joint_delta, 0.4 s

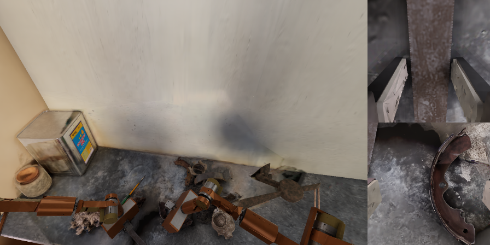R joints 129 -100 -132 -70 28 64 -2, 418 66 157, 24 43 -87, 87 -50 -1, 65. L joints 56 75 -11 -74 -43 58 54, 412 287 14, 0 -1 -100, -79 62 -1, 28. Base. Camera 75 1 963, 77 1 -63, 2 -100 0

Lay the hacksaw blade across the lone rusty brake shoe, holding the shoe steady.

R500500500500499499501464 L500500500500500500500472 B500500500
